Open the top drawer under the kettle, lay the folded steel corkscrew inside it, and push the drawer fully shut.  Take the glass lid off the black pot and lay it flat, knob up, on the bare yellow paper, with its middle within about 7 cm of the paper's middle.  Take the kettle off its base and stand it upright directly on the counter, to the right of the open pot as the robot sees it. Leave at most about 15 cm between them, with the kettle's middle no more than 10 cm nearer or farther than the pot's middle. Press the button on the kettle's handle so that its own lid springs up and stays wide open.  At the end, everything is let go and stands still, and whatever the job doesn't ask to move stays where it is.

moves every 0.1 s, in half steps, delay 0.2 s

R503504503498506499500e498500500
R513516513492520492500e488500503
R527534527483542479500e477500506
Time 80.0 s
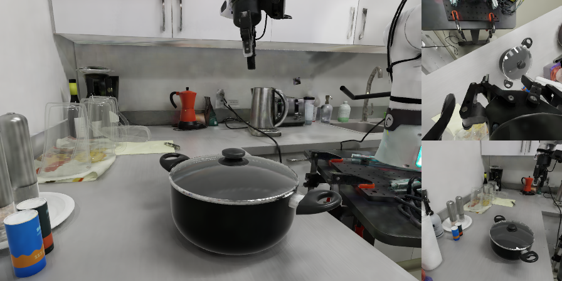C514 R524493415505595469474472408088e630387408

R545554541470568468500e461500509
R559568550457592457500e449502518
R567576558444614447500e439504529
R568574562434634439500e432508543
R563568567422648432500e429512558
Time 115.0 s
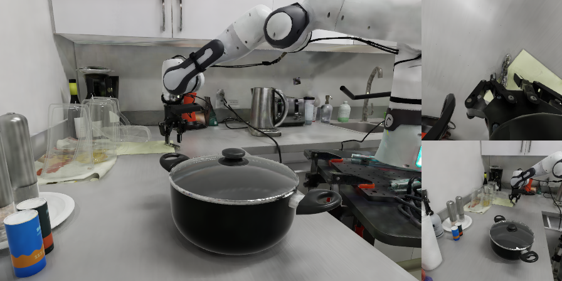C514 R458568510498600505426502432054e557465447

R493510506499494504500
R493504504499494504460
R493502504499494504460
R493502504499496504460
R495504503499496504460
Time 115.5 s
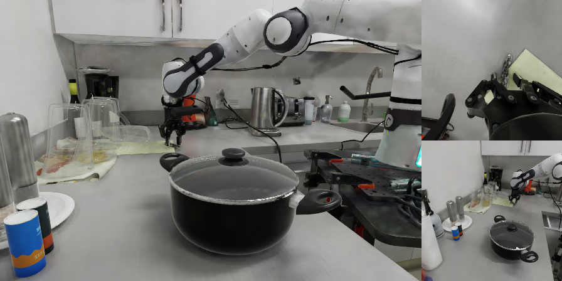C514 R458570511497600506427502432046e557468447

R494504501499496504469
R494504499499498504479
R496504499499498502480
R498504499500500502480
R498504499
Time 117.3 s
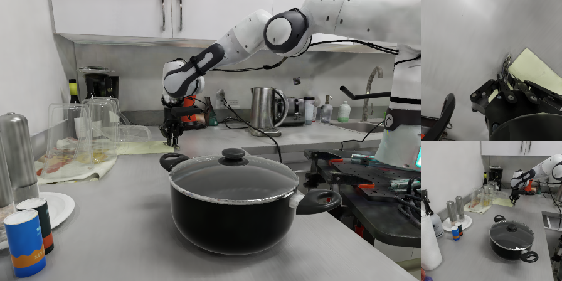C514 R457570511495600506428500430021e558468447

R503502497
R503502497
R503502497
R507468494
R511434493
R541402490498510499490
R571372487496520499490
R600384487495528497490
R623408481493532497490
R642446473491534496490
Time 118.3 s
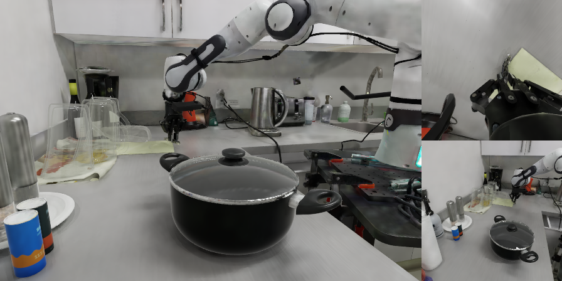C514 R458562511493600507425499434021e559457447

R623474471491526496490
R619482472493528497490
R608472477494530499490
R608464479494534501490
R585458484495526503490
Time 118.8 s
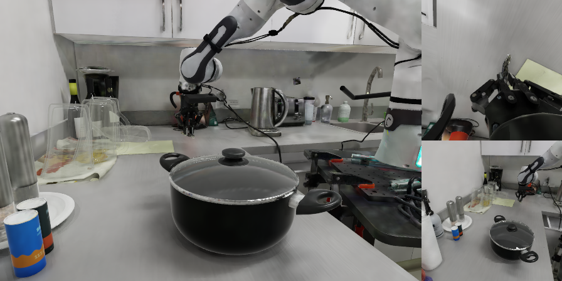C514 R477558509496600505415499447021e565436446

R585454486497526503490
R587456488497530503490
R596458488497532503490
R576460490497526503490
R578460490497526505490
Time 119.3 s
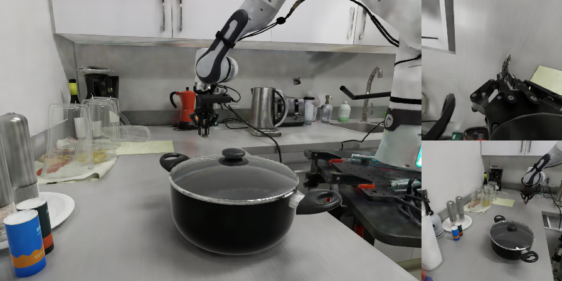C514 R493558507497600504407498462021e570425444

R580460491497530505490
R590460489495534505490
R572460493497526505490
R572460493497526505490
R574460493497530507490
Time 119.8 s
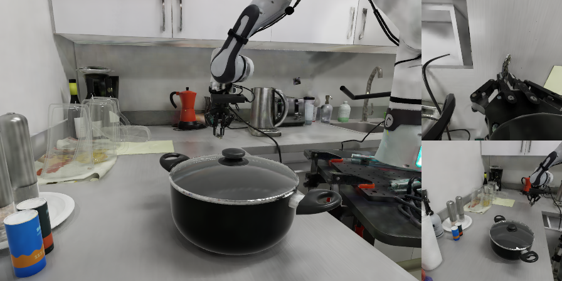C514 R509558505497600503402498479021e576418442

R584462490497532507490
R567462495497526505490
R568462494497526505490
R571460496497530507490
R579462496497532507490
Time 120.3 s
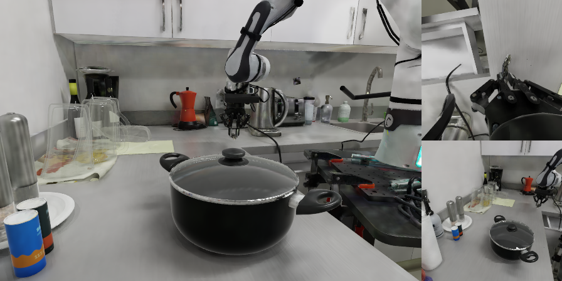C514 R524558502497600502400497495021e582411440

R561462498497526507490
R565462497497526507490
R567462498497530507490
R577464496497532507490
R558464501499526506490
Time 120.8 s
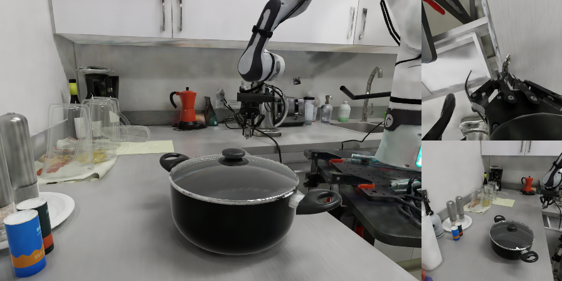C514 R539557500496600501401496511021e587407439

R560468500499528506490
R564472501499530506490
R574478501497532507490
R555476506499526506490
R547494509499524506490
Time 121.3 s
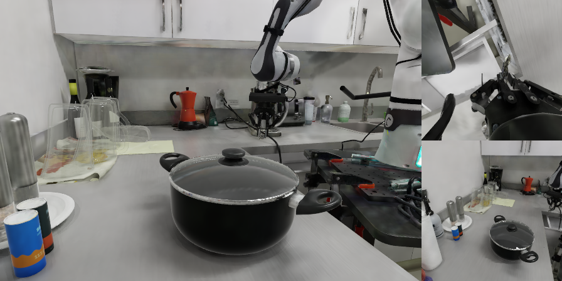C514 R554558498496600500404496528021e593403438

R540512513500524508490
R543532517500526508490
R527528520500518508490
R518544524499514506490
R507558529499512506490
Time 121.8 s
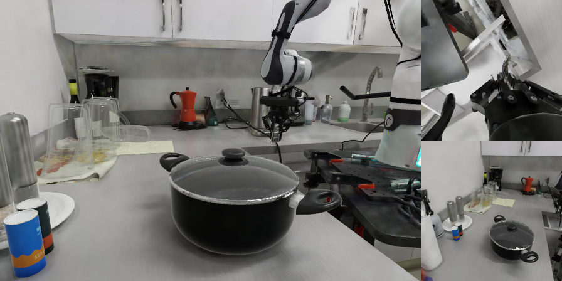C514 R567562497495600500410496544021e595403441

R505574532501512506490
R496558534501508506490
R492566537499506506490
R486572538499504506490
R484574539502504508490
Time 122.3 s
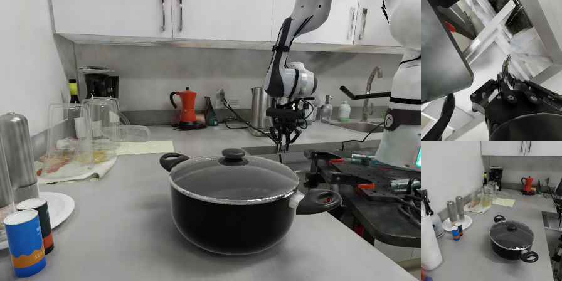C514 R574573496495600500414496551021e595410451

R486584536502502508490
R487592534502502508490
R485586534499502506490
R486590536499502506490
R486590538501500506490
